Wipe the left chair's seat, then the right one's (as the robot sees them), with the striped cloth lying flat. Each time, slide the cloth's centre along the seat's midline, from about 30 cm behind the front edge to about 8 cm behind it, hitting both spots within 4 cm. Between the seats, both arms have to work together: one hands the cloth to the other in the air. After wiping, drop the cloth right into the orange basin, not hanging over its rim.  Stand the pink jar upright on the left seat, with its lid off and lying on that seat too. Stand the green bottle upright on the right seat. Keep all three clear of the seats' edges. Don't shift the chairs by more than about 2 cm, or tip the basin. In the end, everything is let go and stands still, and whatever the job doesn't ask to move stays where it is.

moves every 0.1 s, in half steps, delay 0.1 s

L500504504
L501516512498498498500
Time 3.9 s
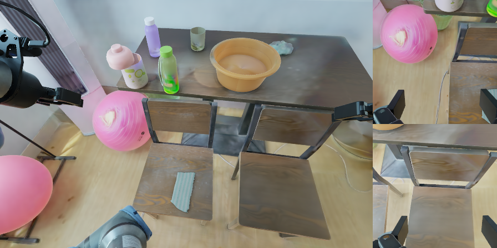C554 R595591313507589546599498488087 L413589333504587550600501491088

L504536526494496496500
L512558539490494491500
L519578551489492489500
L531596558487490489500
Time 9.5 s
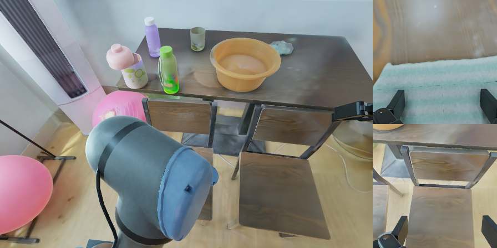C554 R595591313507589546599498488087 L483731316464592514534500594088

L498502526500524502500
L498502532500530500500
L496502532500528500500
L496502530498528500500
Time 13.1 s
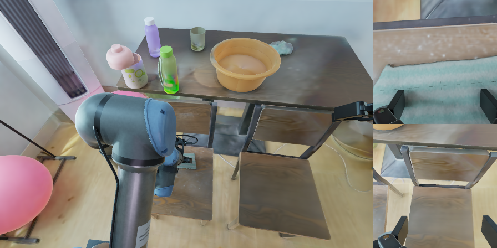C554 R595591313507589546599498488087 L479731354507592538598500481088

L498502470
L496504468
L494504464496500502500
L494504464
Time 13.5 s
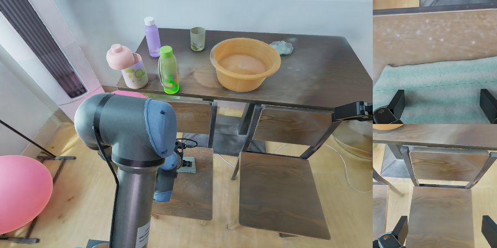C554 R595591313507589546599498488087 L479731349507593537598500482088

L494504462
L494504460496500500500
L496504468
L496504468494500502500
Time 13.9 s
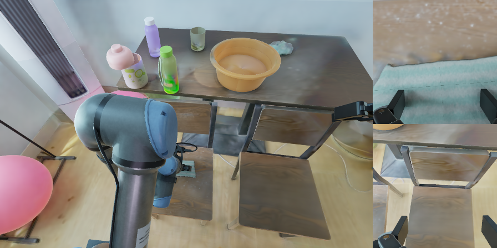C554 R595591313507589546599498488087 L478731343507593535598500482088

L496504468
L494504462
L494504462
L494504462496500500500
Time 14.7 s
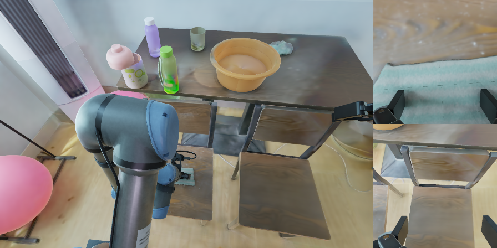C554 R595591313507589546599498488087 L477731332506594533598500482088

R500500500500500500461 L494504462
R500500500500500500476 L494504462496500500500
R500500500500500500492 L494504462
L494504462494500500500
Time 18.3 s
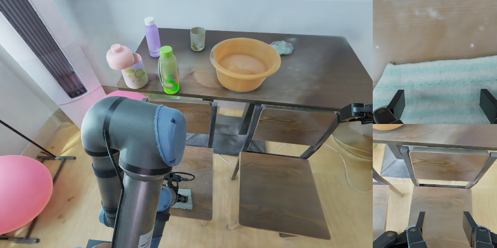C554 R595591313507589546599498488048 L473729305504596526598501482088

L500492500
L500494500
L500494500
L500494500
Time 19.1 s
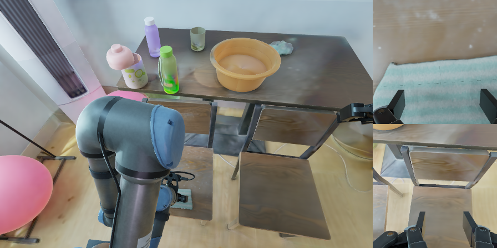C554 R595591313507589546599498488048 L473727305504596526598501482088

hold
L510500497
L533504486498498500500
L566506474498494500500
L588506461498492500500
L597502454500492500500
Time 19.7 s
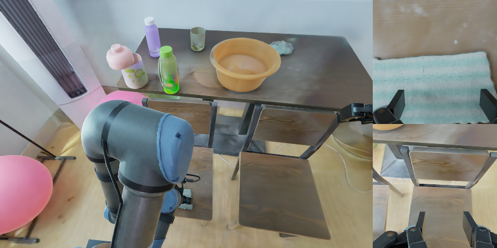C554 R595591313507589546599498488048 L480728301504597525599500484088

L587498453502494500500
L562496466
L529498484
L508500496
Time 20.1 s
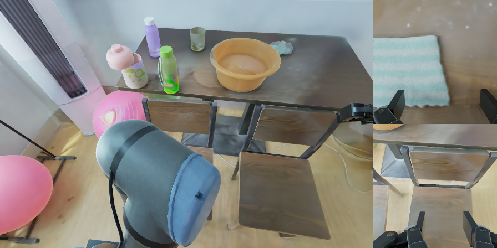C554 R595591313507589546599498488048 L494728294503597525599501487088

hold
hold
hold
L500500500500498500460
L500500500500498500460
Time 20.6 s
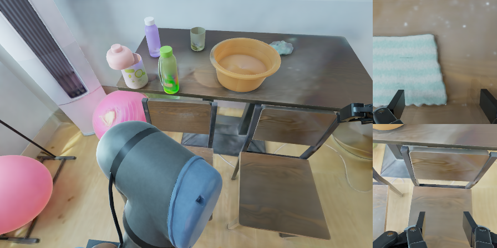C554 R595591313507589546599498488048 L495728294503597526599500487088

L500500500500500500460
L500500500500500500460
L500500500500500500460
L500500500500498498460
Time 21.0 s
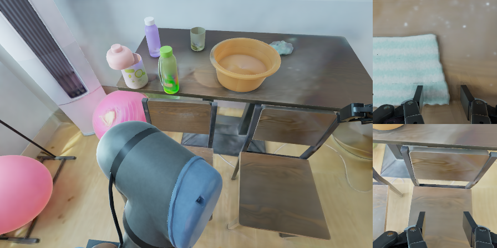C554 R595591313507589546599498488048 L495728294503597526599500488041

L500500500500500500464
L500500500500500500480
L498500500500500500492
L500498500500500500492
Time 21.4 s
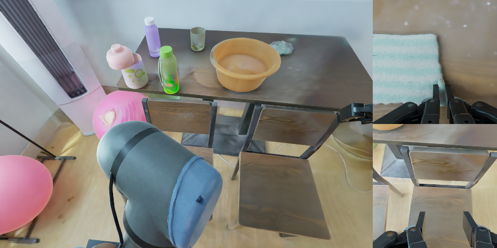C554 R595591313507589546599498488048 L494728293503597526599500488009

L500500500500500500492
hold
L500488502
L500476500
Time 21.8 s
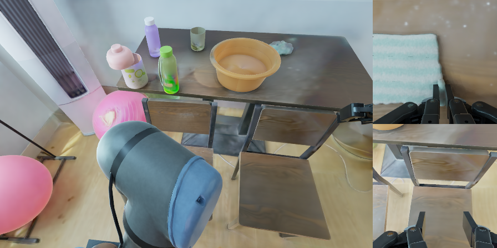C554 R595591313507589546599498488048 L495728293503597526599500488009

L500466500
L500466500
L500470500
L500484498
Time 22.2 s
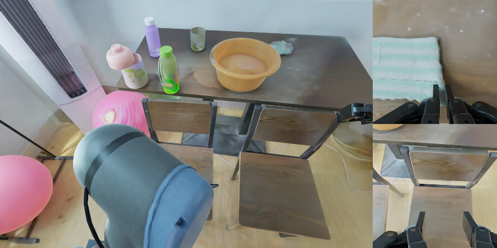C554 R595591313507589546599498488048 L495722294503597526599500488009

L500494498
hold
hold
L504498504498498498492
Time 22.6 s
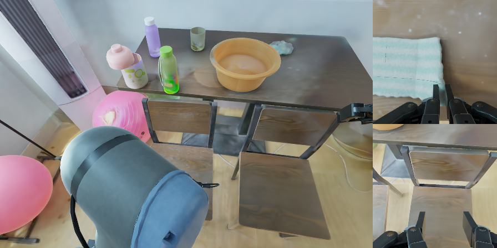C554 R595591313507589546599498488048 L495721294503597526599500488009

L517492519494490492492
L538480540491480483492
L556462562485470477492
L567442578482462471492
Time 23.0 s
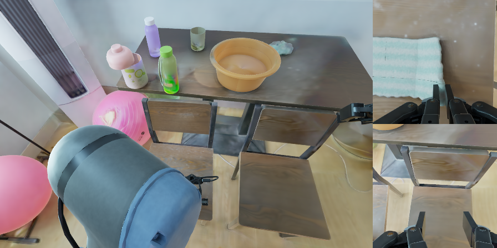C554 R595591313507589546599498488048 L499719298507597522600494496009

L571418590478458467492
L568396598476454464492
L560376600474454464492
L548366595476454464492
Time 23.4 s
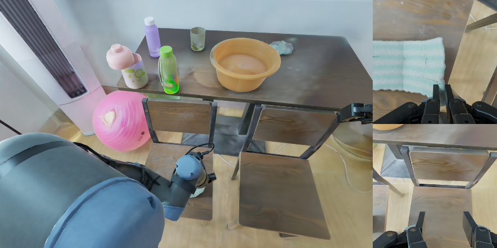C554 R595591313507589546599498488048 L511703314523597512594475525009

L535362584478458467492
L524372568480464473492
L515394551483474479492
L508432531491484487492
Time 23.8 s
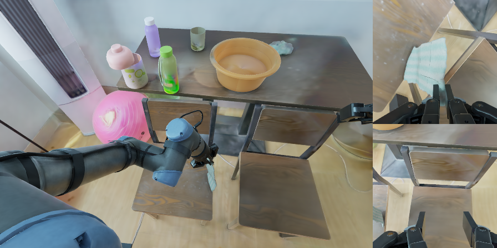C554 R595591313507589546599498488048 L518680329539592506578463551009

L503468514496492494492
L500492502
L500498500
hold
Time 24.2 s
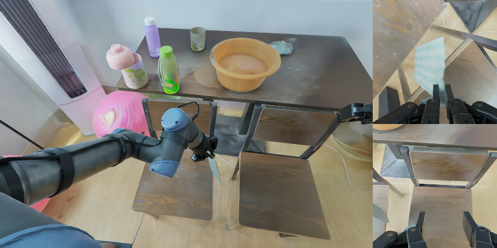C554 R595591313507589546599498488048 L518674331542590506573462556009

hold
hold
R498504504
R487514515502498500500
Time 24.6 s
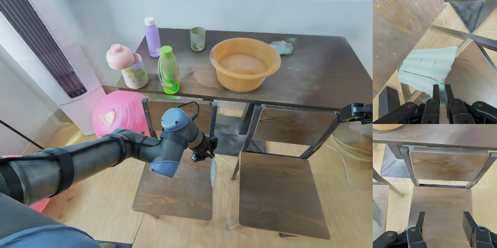C554 R595591313507589546599498488048 L518674331542590506573462557009

R474530534502494500500
R457546549504490498500
R444562563504488498500
R428578568506486498500
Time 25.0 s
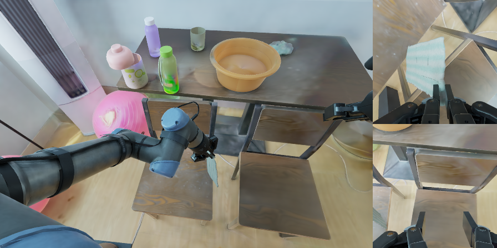C554 R589597320506588548600498493048 L518674331542590506573462557009

R416592569506484500500
R402602564506482500500
R394610556506480500500
R387618543508480500500
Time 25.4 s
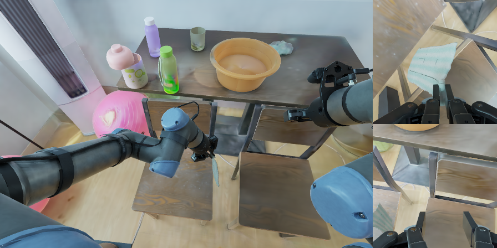C554 R573614332500586551600498503048 L518674331542590506573462557009

R386622527508478500500
R387622511510478501500
R392620497508478500500
R397616482510478503500
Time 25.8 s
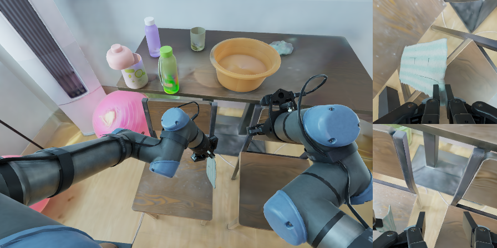C554 R553636336493583556599498517048 L518674331542590506573462557009

R408608468508478504500
R420598457508478504500
R435586452506480502500
R445576447506482502500
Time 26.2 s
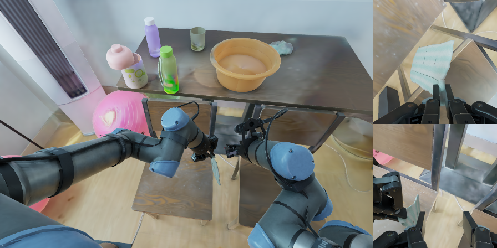C554 R536655331483579558595499530048 L518674331542590506573462557009

R457564447506484504500
R469552450506484504500
R479540457506486504500
R484530463504488502500
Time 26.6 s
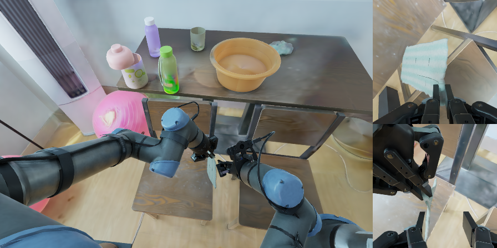C554 R529666321475577559592500540048 L518674331542590506573462557009

R490520471502492502500
R495510484
R498504494
hold
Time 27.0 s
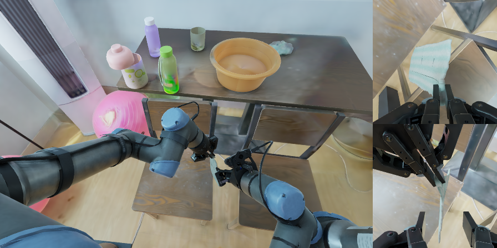C554 R527670317471576558590500544048 L518674331542590506573462557009

hold
hold
hold
R496504504
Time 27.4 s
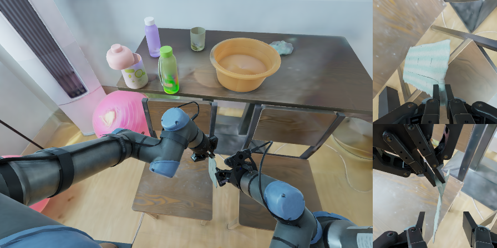C554 R527670317471576558590500544048 L518674331542590506573462557009

R489516515
R478532533
R475548545
R477560547
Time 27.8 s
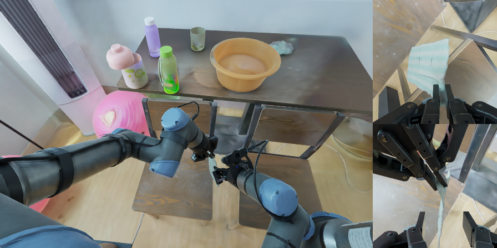C554 R524673320471576559590500544048 L518674331542590506573462557009

R486560539
R490544525
R495520512
R498506504
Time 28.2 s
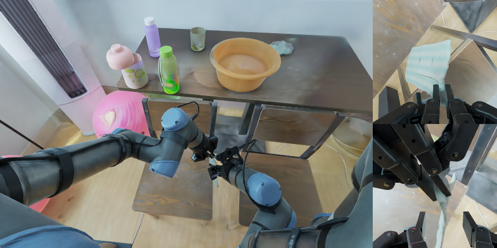C554 R522683327471576559590500544048 L518674331542590506573462557009

hold
hold
hold
hold
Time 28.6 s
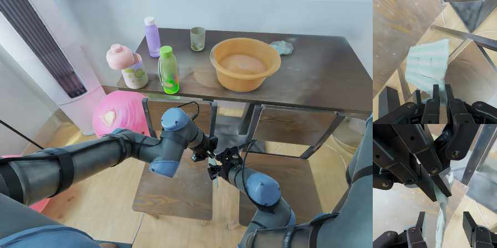C554 R522683327471576559590500544048 L518674331542590506573462557009

R500500500500500500460
R500500500500500500460
R500500500500500500460
R500500500500500500468
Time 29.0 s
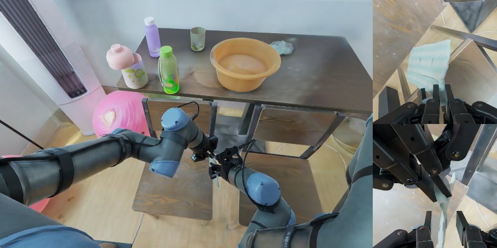C554 R522683327471576559590500544024 L518674331542590506573462557009

R500500500500500500484
R498500498500500500489
R498500498500500500489
R498500498500500500489
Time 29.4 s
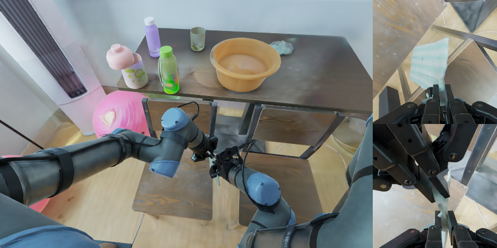C554 R522683327471576559590500544011 L518674331542590506573462557009

L502500502500500500527
L502498502500500500527
L502498502500500500527
L500502498500500500516
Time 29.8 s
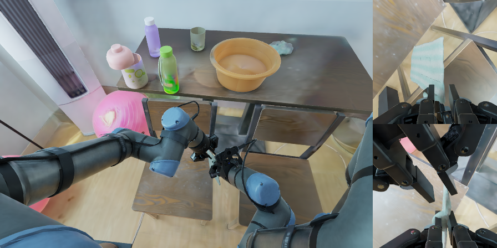C554 R521683327471576559590500544010 L518673332542590506573462557025

hold
hold
hold
R504502504
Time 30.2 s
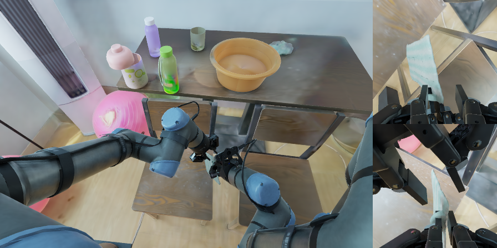C554 R521683327471576559590500544010 L518673331542590506573462557036

R517508515498504504490
R536516530498512508490
R557528544495518512490
R579538555495524514490
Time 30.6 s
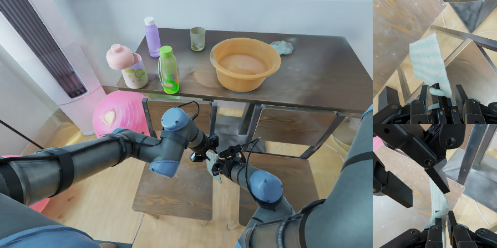C554 R526685330471575559591503540010 L518673331542590506573462557036

R602546562495526516490
R624552564495530518490
R645558559497532522490
R661564548501534524490
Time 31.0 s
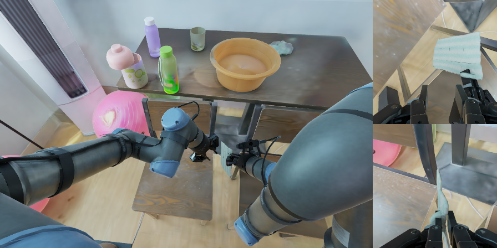C554 R545693341474574561596514524010 L518674331542590506573462557036

R676568533503536522490
R686570513505536520490
R687570493507534520490
R682570471511532519490
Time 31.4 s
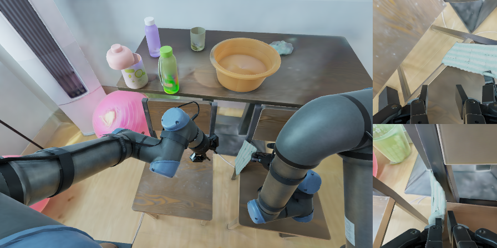C554 R577705346478570568596528502010 L518674331542590506573462557036

R667564454511530517490
R650558443511528513490
R624550439511524511490
R598542442510520509490
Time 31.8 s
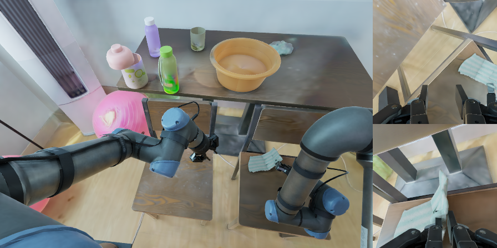C554 R606716338485562577592538487010 L518674331542590506573462557036

R571532450508516506490
R542520468506510504490
R519510485
R504504496
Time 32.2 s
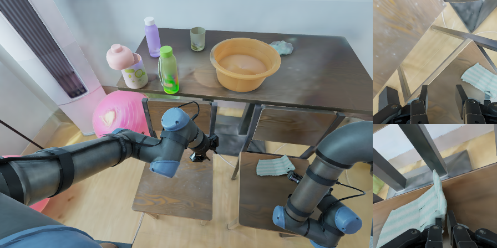C554 R618722330489558581588542481010 L518674331542590506573462557036

hold
hold
hold
R500500500500500500540
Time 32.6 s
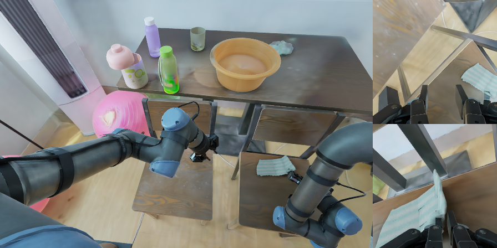C554 R619722330489558581588543481010 L518674331542590506573462557036

R500500500500500500540
R502496494500500500540
R503492488500500500540
R503488484500500500540
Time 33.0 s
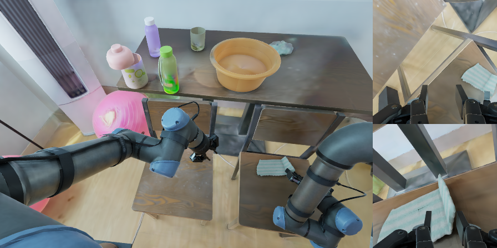C554 R619722329489558581588543481039 L518674331542590506573462557036

R501486486500500498540
R500490492500500498529
R500494496500500500517
hold
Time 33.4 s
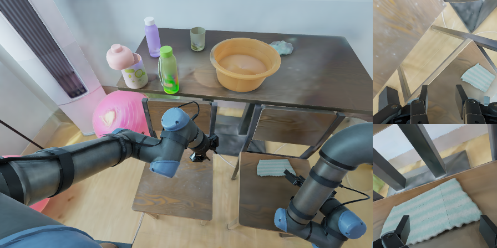C554 R619720327490558581589542481085 L518674331542590506573462557036

hold
hold
hold
hold
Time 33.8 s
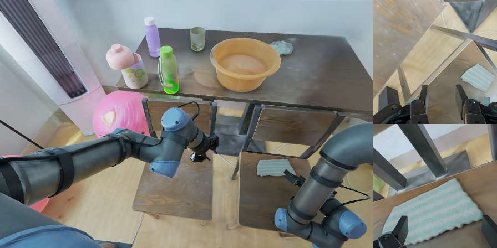C554 R619720327490558581588543481087 L518674331542590506573462557036

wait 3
R494506508492494494500
R485510515483490487500
R479512521477486483500
R479512519477488483500
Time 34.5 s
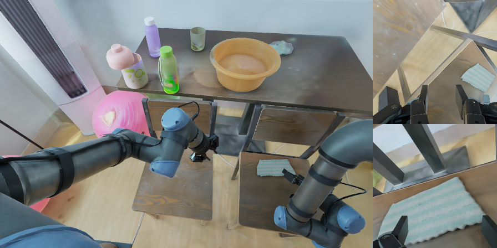C554 R617721329489564576591537482087 L518674331542590506573462557036

R483512515483488487500
R483512515481488487500
R483512517481488485500
R483510519481490485500
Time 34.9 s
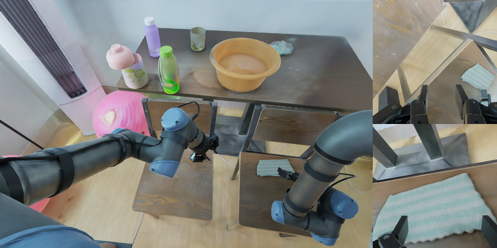C554 R614723332490574567595526485087 L518674331542590506573462557036

R483512517481490485500
R483512517479488485500
R483510517483488487500
R483510517483488487500
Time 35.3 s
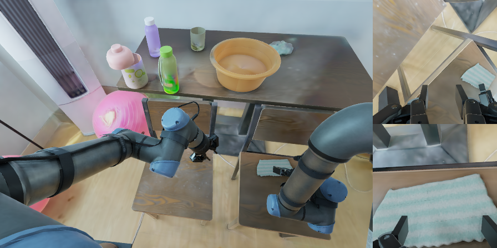C554 R611726335494583556598515489087 L518674331542590506573462557036

R483512519481488485500
R483510519481488485500
R485510517483488487500
R483510517481488487500
